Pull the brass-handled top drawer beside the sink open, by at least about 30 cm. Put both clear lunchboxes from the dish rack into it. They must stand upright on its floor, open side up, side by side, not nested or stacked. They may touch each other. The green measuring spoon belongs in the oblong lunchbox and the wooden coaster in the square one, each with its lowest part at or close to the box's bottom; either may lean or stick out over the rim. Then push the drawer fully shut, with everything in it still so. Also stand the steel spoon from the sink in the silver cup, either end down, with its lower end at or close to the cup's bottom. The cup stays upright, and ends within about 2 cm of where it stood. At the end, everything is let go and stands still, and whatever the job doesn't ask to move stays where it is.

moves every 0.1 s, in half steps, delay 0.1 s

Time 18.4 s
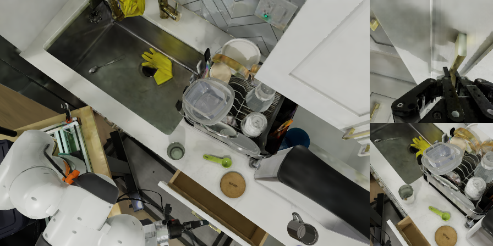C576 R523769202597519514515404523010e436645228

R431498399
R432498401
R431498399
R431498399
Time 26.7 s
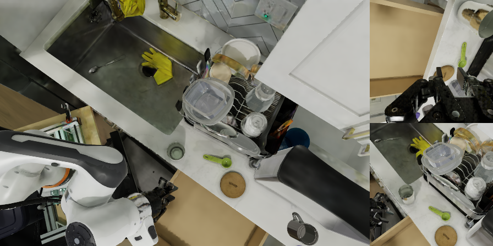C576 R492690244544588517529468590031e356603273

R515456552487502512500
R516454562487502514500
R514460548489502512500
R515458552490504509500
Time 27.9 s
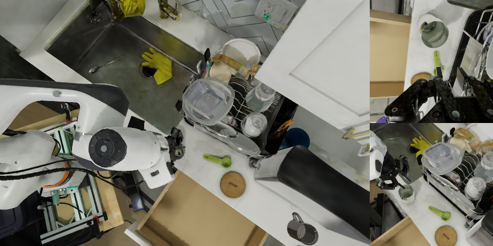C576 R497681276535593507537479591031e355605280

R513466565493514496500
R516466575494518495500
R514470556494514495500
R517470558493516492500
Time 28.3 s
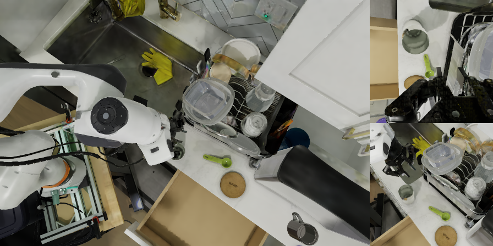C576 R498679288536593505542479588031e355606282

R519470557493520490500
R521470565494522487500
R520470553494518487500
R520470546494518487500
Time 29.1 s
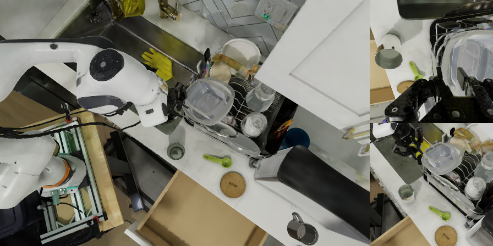C576 R499678306541591499553477582031e354608288

R519468515495510489500
R518470513495510491500e502502506
R518470511495508491500
R518470511495508491500
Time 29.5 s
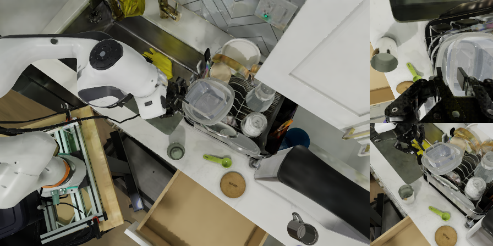C576 R499678309543590497555477580031e354608289

R518470513495508491500
R519472509495506491500
R518472503495504491500
R518472499496504493500
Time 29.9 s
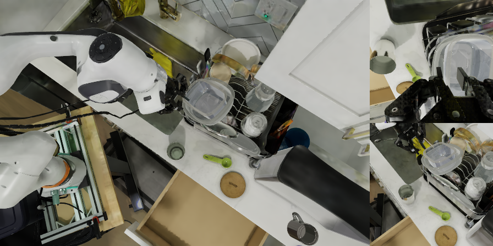C576 R499678312543590496556476579031e355608290

R517470495496504493500
R517472495496504493500
R515472496496504493500
R514476498496502495500
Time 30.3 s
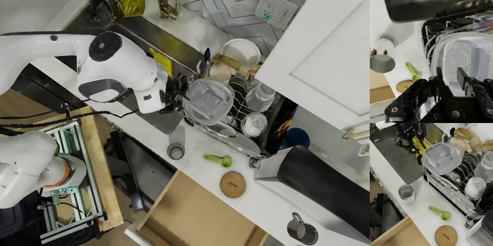C576 R501676311545589495557476579031e355608290

R508484500
R504492501
hold
hold
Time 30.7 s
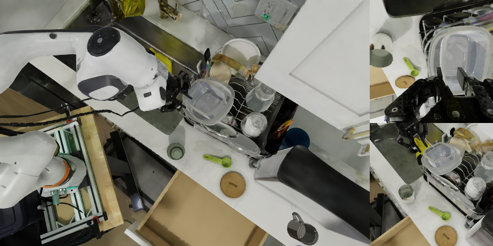C576 R502674311546588494557476579031e355608290

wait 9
R516524499501500498500
R530540497
R535544498
R538552501
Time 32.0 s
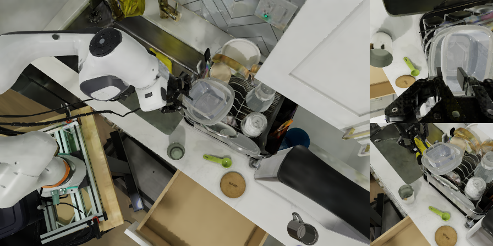C576 R504677310547588492557477579031e357608291

R535550504506496498500
R533546505506496498500
R527540507506496498500
R525534507
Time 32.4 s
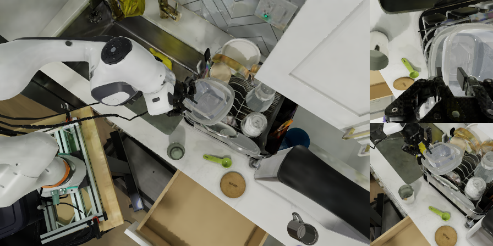C576 R507683310547588492557476579031e361608291

R521530508
R519526507
R519526507
R514520506
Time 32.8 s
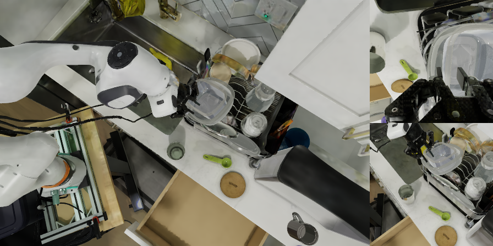C576 R509686310547588493557476579031e364607290

R514520504
R511520503
R509518504
R510516505
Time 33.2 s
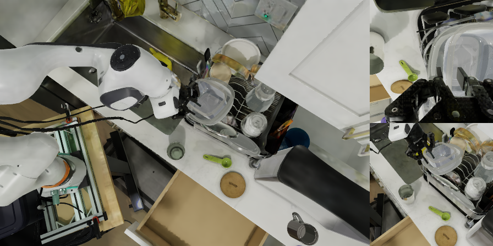C576 R510688309547588493557476579031e365607290

R508512506
R508510506
R509510508
R508510506
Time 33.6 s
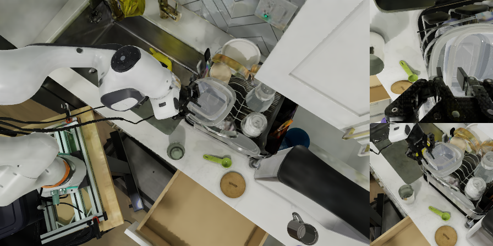C576 R510688309547588493556476579031e366607289

R506510507
R504506505
R501504504
hold
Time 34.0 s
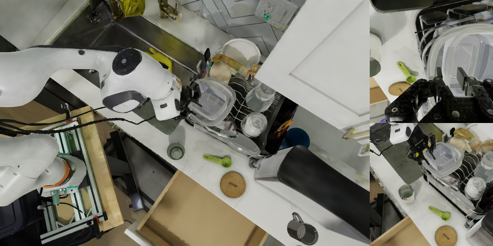C576 R511689310548588495556474579031e367606289

hold
hold
hold
hold
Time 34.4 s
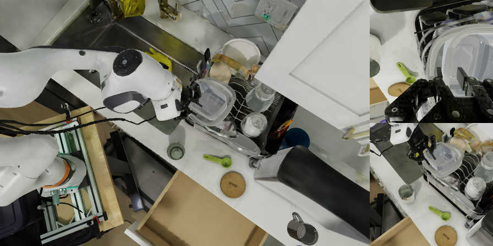C576 R511689310548588495556474579031e368606288

hold
hold
hold
hold
R499498498498500501469
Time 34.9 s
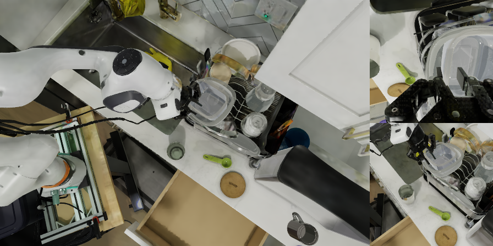C576 R511689310548588495556474579031e368606288

R499498498498500501469
R499498498500502500471
R499498498500502500486
R499498498500500500491
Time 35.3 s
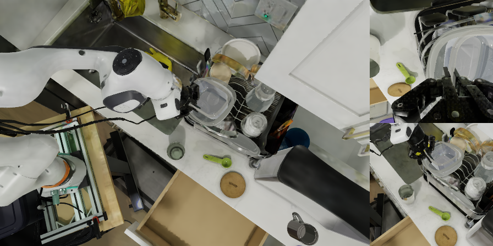C576 R511689310548588495556474579009e367606288

R499498498500500500491
R499498498500500500491
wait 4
R487458504
R473418508
R465382500
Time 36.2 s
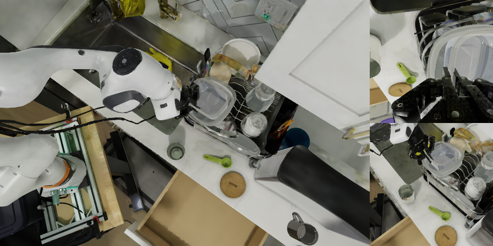C576 R510687310547588495557475578009e365606288

R458362491501496498491
R466372454505490494491
R476392417508486493491
R486412389512484492491
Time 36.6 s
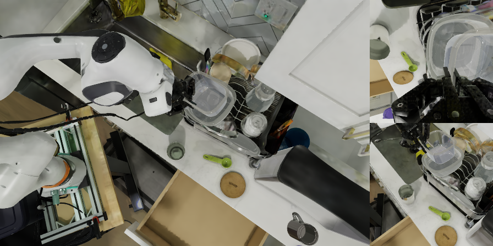C576 R506666304549587496555473579009e357607286

R491428378515484494491
R493448390513486494491
R493462406512486497491
R492470423510486497491
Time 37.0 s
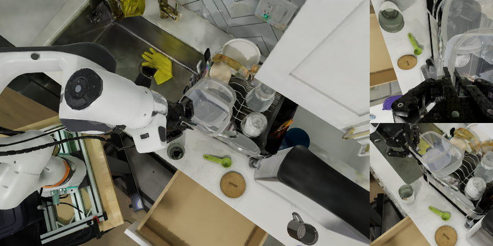C576 R506655284551586503551467580009e352606282

R493482454508488498491
R497492453508490498491
R501500446508490500491
R503506432508488500491
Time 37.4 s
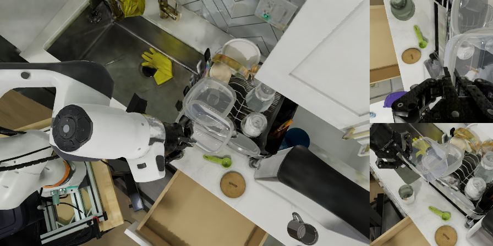C576 R505653273552585507548464580009e352605279

R505510446506490500491
R512524447507490502491
R520536446507490504491
R523546437508490506491
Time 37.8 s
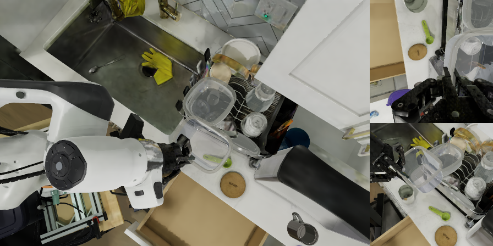C576 R504654262550586509547464580009e353605277

R523540450507492504491
R527546448508492506491
R529550448506492507491e553486466
R530556439506492507491
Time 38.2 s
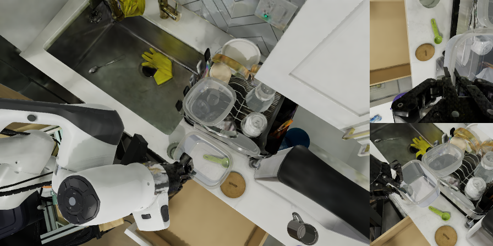C576 R505660253547588511548464580009e358603273

R528544452506492505491
R532548453504494505491
R535552454502494506491
R539560447502494506491
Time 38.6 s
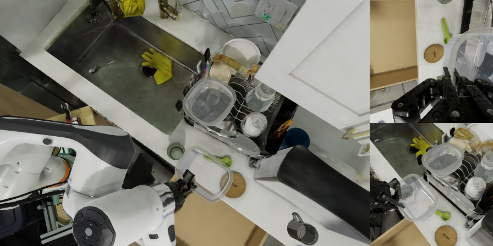C576 R506668244543589513549465580009e363602270

R537550454501494504491
R537556448499494504491
R538560443500496506491
R538568437498496507491
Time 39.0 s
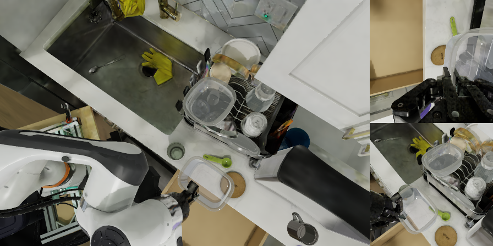C576 R508676238539591514550466580009e369601266

R535556448497496505491
R536560444495494506491
R535564442496494507491
R535572436496496507491
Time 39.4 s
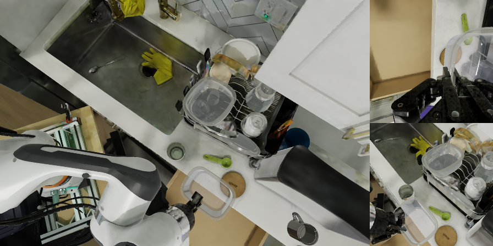C576 R510684231535592515552468579009e377601262

R534560446497496505491
R536564444496496507491
R535568442496494507491
R535574436496494507491
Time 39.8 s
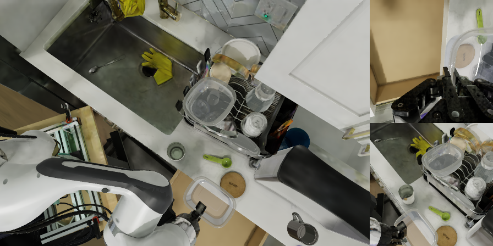C576 R512693224531594514553471579009e384602258

R532560447497494505491
R533564442498496507491
R535568440496496507491
R535576434496496507491
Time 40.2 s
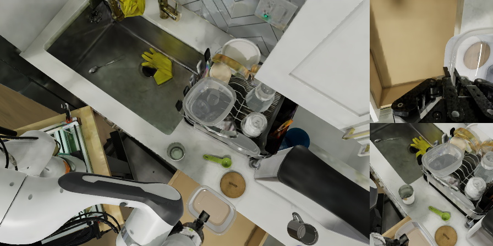C576 R513702216527595514555473579009e392604254

R532562447497494505491
R534566444497494505491
R533570440498494507491
R533578434496494507491
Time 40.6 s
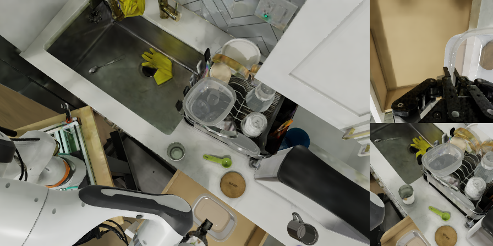C576 R515711209523596513556476579009e399607249

R530564447498494507491
R532568445498494507491
R533572442498494507491
R533578436498494509491
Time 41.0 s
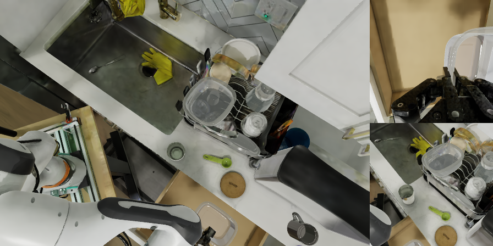C576 R517720202518597512557479579009e407611244

R529566448500494506491
R528570446500494506491
R527572444500494508491
R528578440501494510491
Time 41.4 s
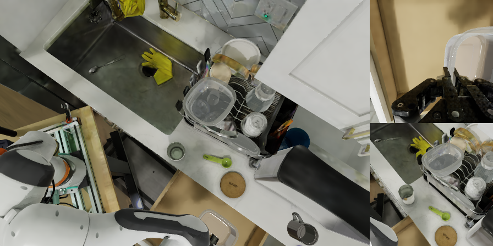C576 R519729194515598512558482579009e414617239

R525564451500494508491
R527570448500494508491
R528574446500494508491
R526582440501494510491
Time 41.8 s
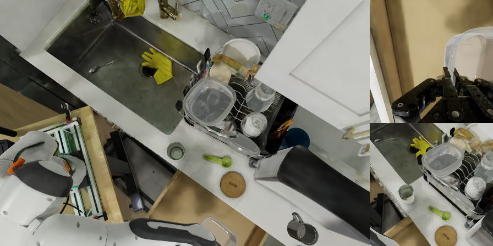C576 R521738187510599511559485579009e421623234

R525568451500494506491
R525578457502496506491
R522586462502494506491
R520594463502494506491
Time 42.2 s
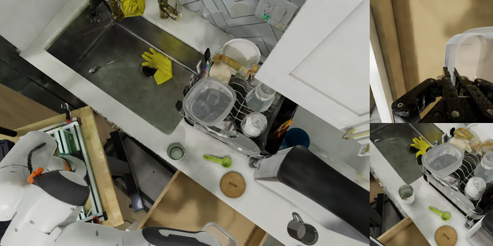C576 R523747181506599511560487579009e427631230

R519600474501494504491
R516598483501494502491e542568479
R516588491
R517572495499494498491
